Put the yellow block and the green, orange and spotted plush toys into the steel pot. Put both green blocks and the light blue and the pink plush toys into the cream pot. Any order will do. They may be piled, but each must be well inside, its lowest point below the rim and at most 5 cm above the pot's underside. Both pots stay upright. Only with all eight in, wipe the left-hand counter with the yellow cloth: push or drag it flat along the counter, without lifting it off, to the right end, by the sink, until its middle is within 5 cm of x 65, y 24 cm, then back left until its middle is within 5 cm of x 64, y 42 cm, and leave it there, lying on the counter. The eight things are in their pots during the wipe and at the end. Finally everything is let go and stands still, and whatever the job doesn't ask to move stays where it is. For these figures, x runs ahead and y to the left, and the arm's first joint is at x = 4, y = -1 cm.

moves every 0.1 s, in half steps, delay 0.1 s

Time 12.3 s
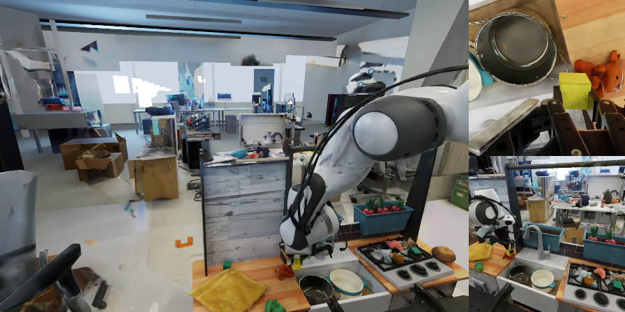C516 R559662426507599514401505511030e574512345

R578476486509520501490
R572494487509520501490
R568512487511522502490
R570530488512526500490
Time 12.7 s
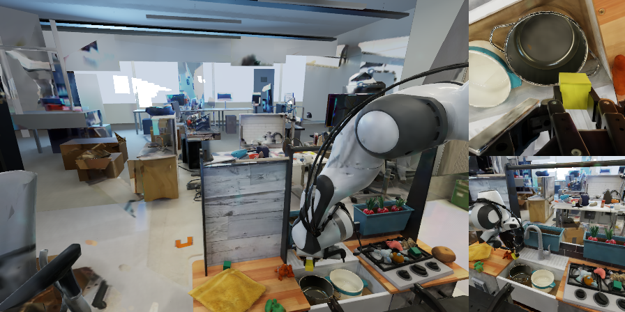C516 R572664425509598516402506521030e576512346

R554528490511520502490
R541546495512520500490
R526560500512520500490
R521572504512522500490
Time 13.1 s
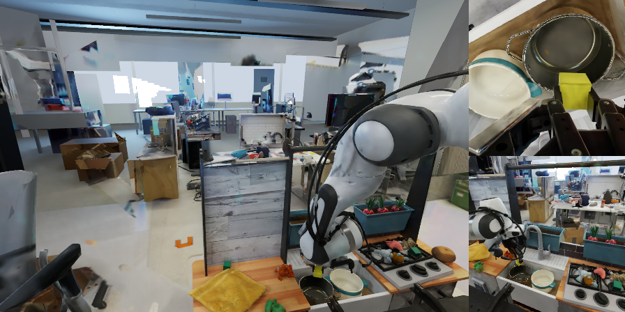C516 R579670423511598518404506528030e576516348

R516584515512518500490
R513586525512512500490
R508564529510508499490
R507556533509506501490
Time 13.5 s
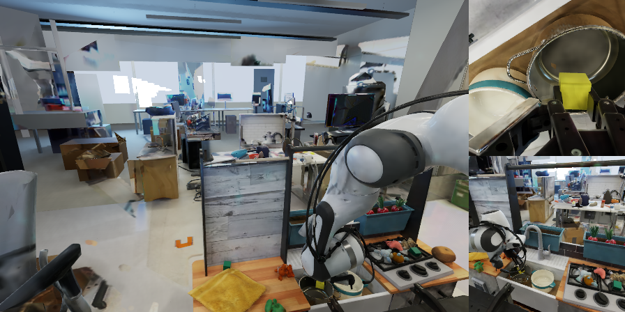C516 R582682422513597519406506535030e575526350

R506546535509506501490
R504540534508504503490
R506534532508504503490
R504522527506504502490
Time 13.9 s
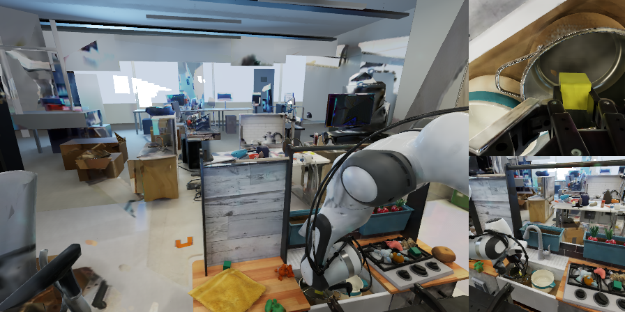C516 R582691424514597520407506535030e575535351

R505518525505506503490
R504514524505506503490
R505512522505506503490
R504514519505506503490
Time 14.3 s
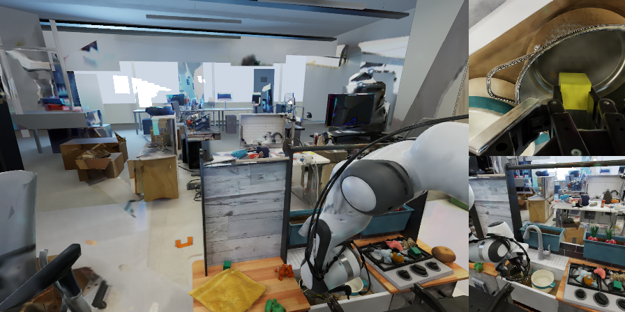C516 R583694425514597520407506535030e575540351

R503514518505506503490
R504514517503504502490
R502510516503504502490
R502504516503504502490
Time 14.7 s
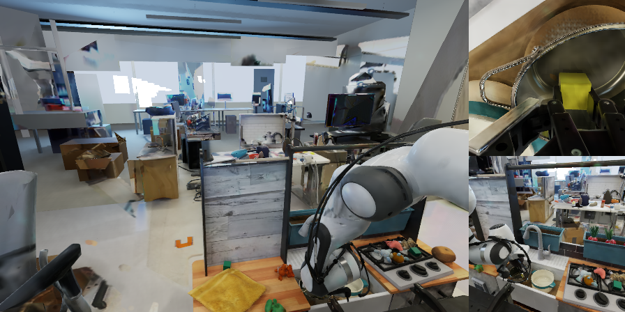C516 R583697426514597521407506535030e576542351

R502502511503506502490
R503500509503506502490
R505500508503506502490
R505500508503506502490
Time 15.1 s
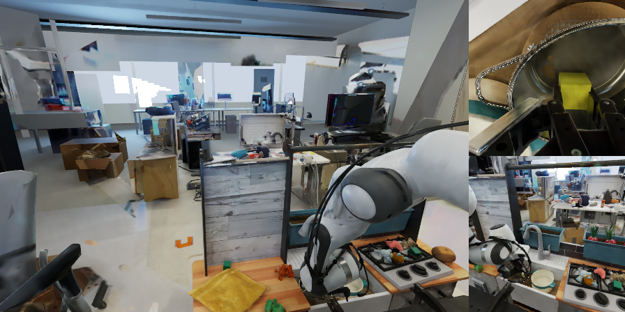C516 R583697427514597521407505535030e576543351

R503500507
R504500505
hold
hold
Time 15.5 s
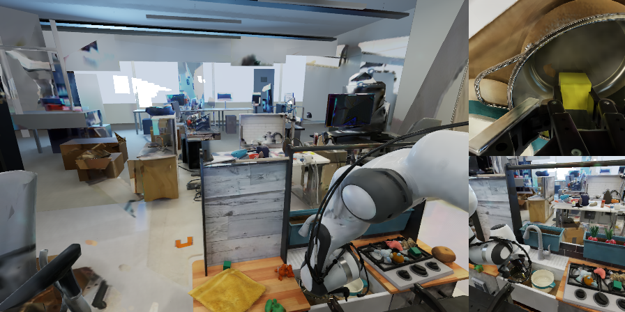C516 R584697428513597522408504538030e576543352

hold
hold
hold
R498500499500498500514
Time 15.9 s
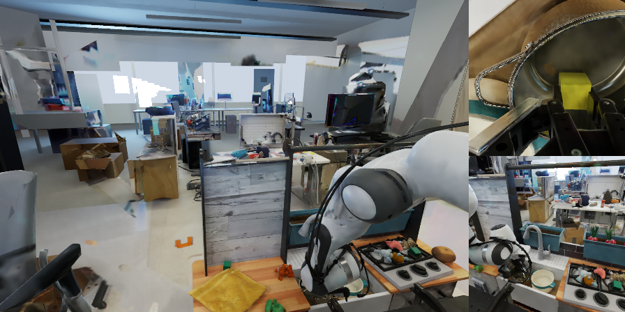C516 R584697428513597522408504538030e576543352

R498500499498498499511
R498500499498498499511
hold
hold
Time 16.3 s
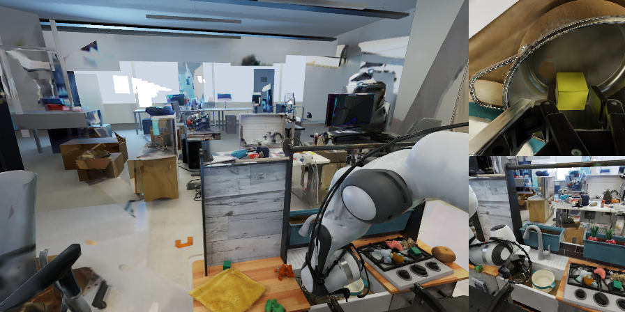C516 R584697427513597522407504537041e576544352

R499496502
R499496502
hold
hold
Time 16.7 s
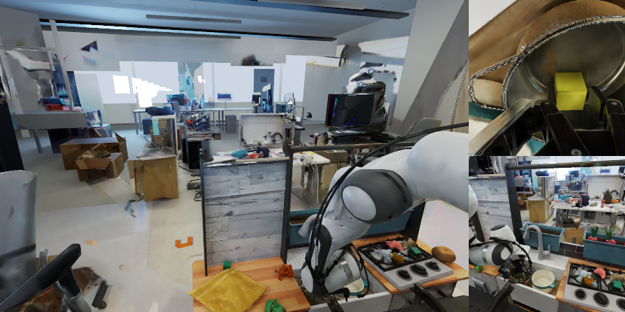C516 R583697428513597523407504537041e576542352

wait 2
R498474492
R494452487
R491414477
R487380465
R482352455496512502500
R478336445492524505500
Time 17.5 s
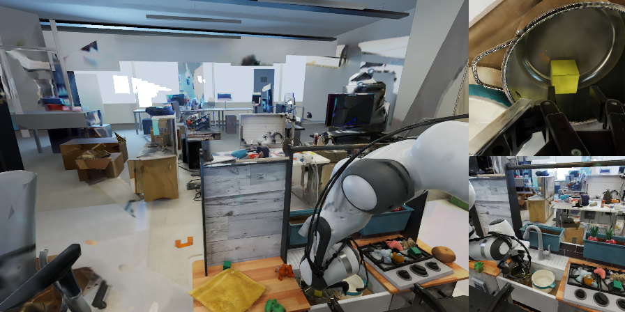C516 R581687429513596524408503538041e575534350

R472336437489536510500
R466342428486544510500
R452372419486546510500
R442400413488548511500
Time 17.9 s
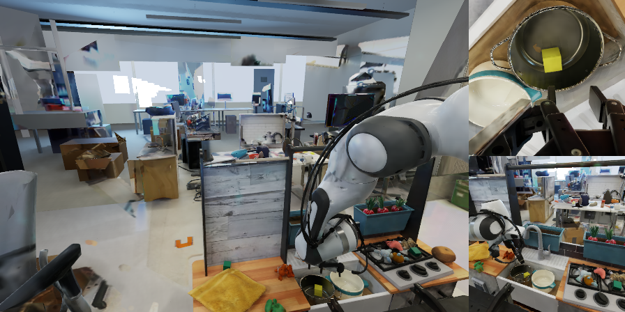C516 R576666426512598518416500554041e573516345

R451436421490536508500
R448460422493534507522
R444474424493534507522
R444478428493534507518
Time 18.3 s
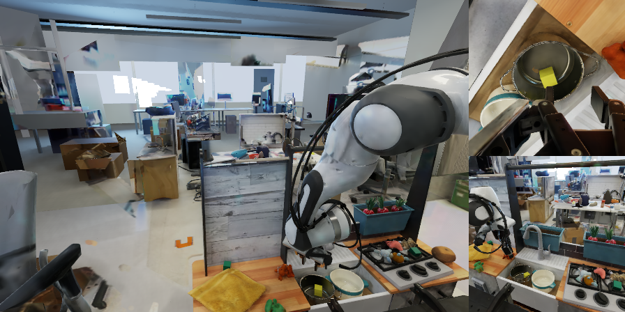C516 R567659418510599512426499567050e569507339

R435478427493534507508
R429476426492536509500
R428476427494536510500
R426476426494536510500
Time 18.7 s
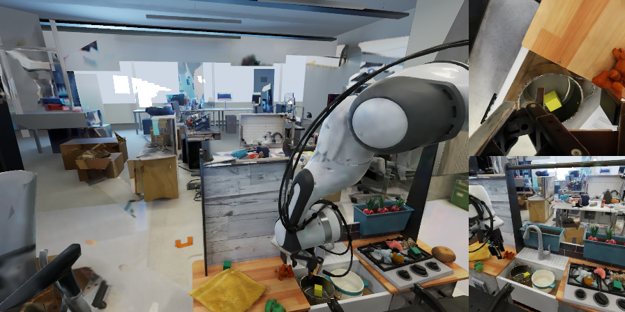C516 R556658409508599507439499579063e564504334

R424476425494536510500
R429476426492534509500
R433480431492532509500
R443484437495530508500
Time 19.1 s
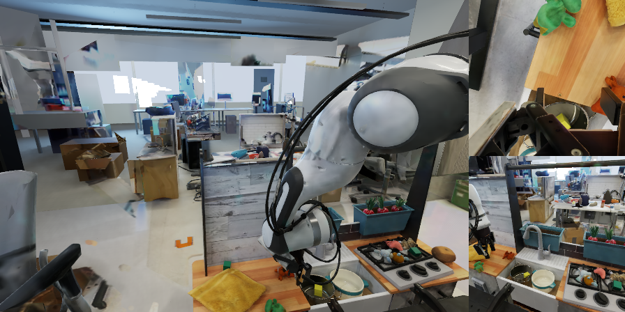C516 R545657402505600504451499587063e560503330

R454488446495526508500
R463490450496522507500
R470490457496518507500
R477492462497514505500
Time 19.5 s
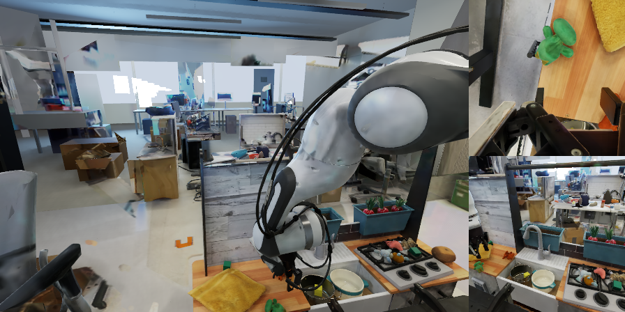C516 R538656397503600502462499592063e557502327

R479492465497512505500
R481492466497512505500
R481494466497510505500
R481494466497510505500
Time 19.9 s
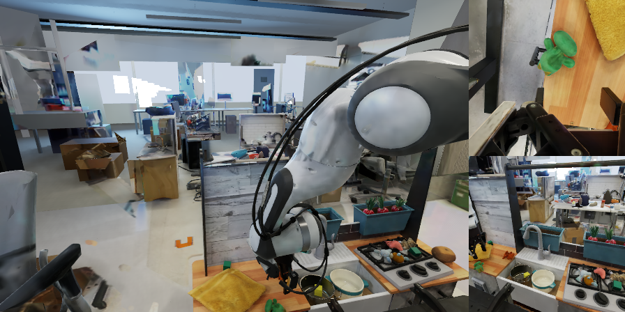C516 R535657395502600502466499594063e556502326

R483494468497510505500
R487494472497508505500
R492492476497506505500
R495492478498504503500
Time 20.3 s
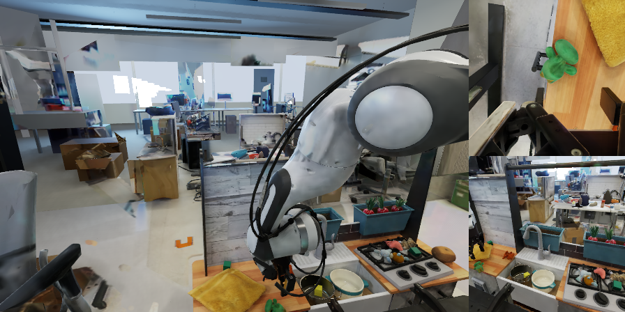C516 R533657393501600501468499595063e556502325

R497492479
R497492479
R497492479
R496492481
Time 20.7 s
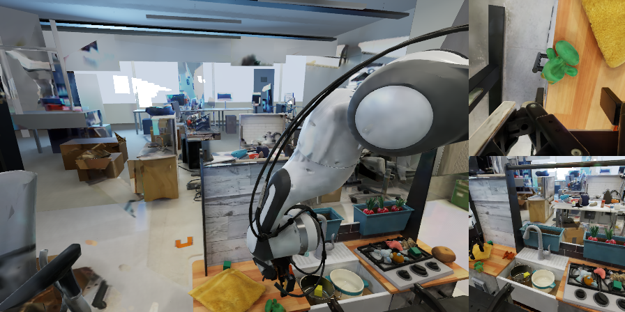C516 R533657393501600501469499595063e556502325

R498492484
R500492493
R501494498
R503498502
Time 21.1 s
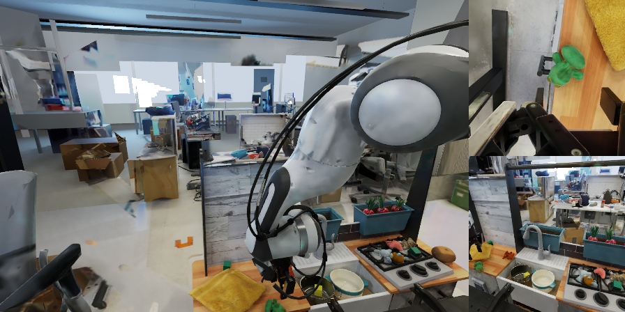C516 R532656390500600500471500596063e556501324

R502500504
R502504504
R501504506
R501504506
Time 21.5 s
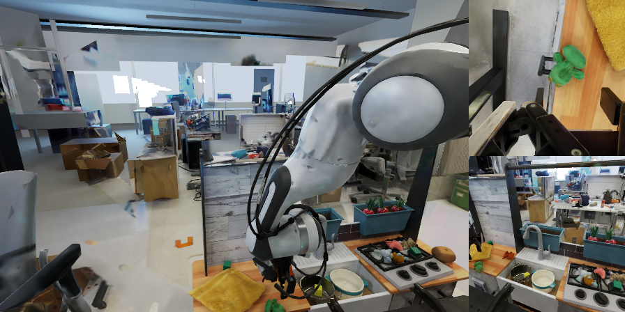C516 R533656390500600500470500595063e556500324

R501504506
R501504506
R501504506
R501504506
R501504506
R500504504
R498504503
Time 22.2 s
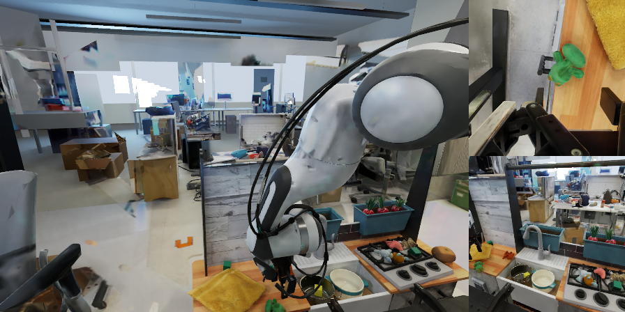C516 R533656390500600500470500595063e556500324

R498504503
R498504503
R498504503
R494520501500514500500
R492538502500528500500
R489554502500542500500
R487566501500548500500
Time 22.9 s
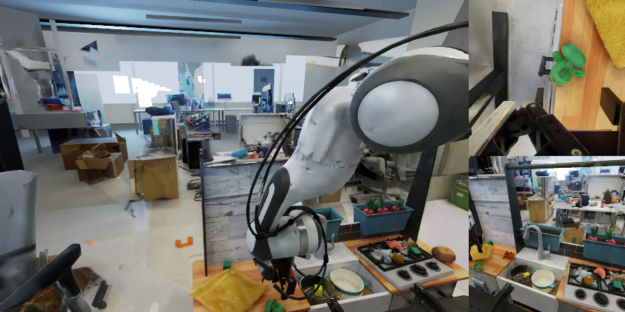C516 R533659390499600499478501598063e555503325

R487572501501536498500
R486570503501524498500
R488564504503514499500
R487548506503510499500
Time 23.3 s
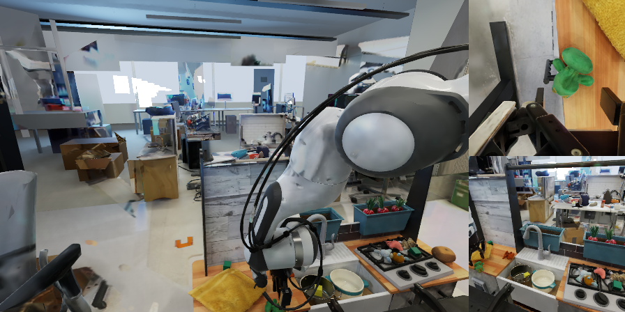C516 R533668390500600499491501600063e552510326

R488538507502508501500
R488530507502506501500
R488526507502506501500
R491524506503506502500
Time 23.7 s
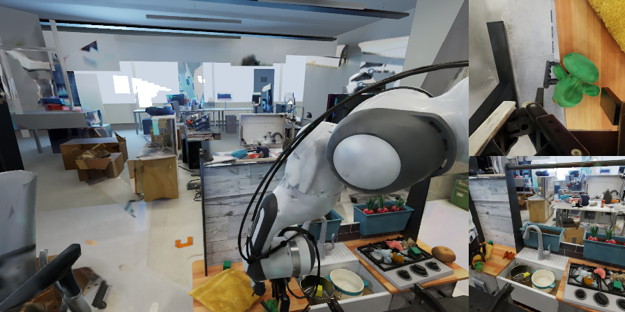C516 R533673390501600499491501600063e551515328

R491522506503506502500
R491522503502506501500
R491520503501506503500
R491516503501506503500
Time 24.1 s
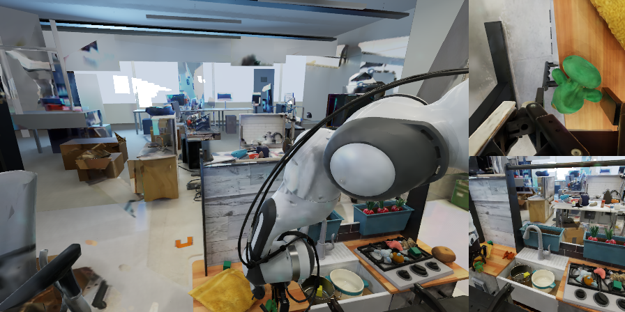C516 R532676390501600499491501600063e550517328

R491512503501506503500
R492506505
R492504505
R492502502
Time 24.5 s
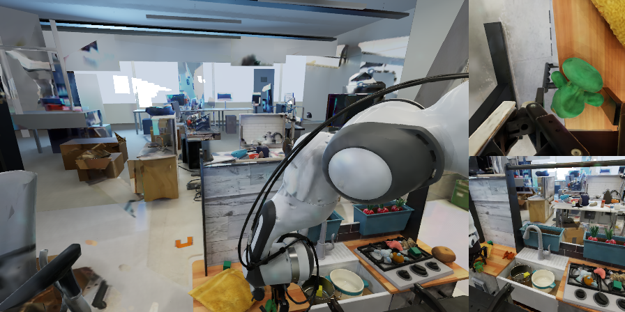C516 R532678390501600499492501600063e551519329

R492502502
R494500501502504501460
R497500501502504501460
R500500500500502500460
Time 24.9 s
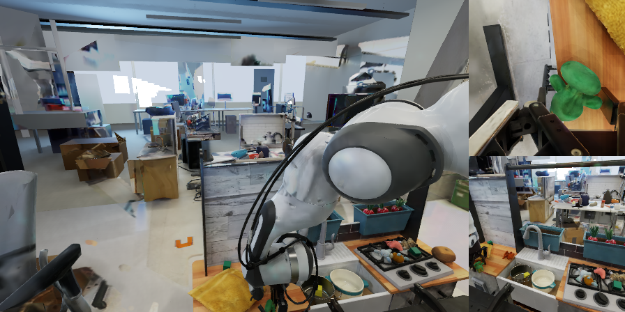C516 R531678390500600500493500600054e551519329

R500500500500502500460
R501500498500500500462
R501500498500500500462
R501500498500500500462
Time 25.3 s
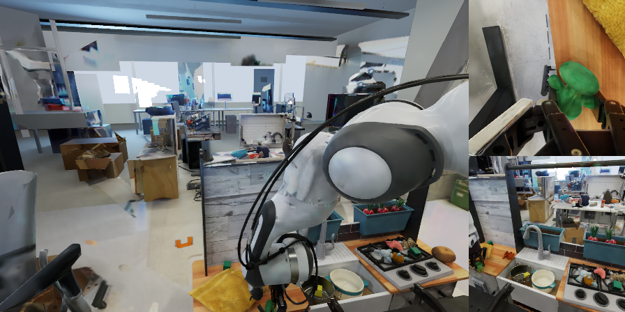C516 R531678390500600500494500600039e551519329

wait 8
R501476498
R501450498
R506422502500484500490
R512398503502468501490
R531394508502454501490
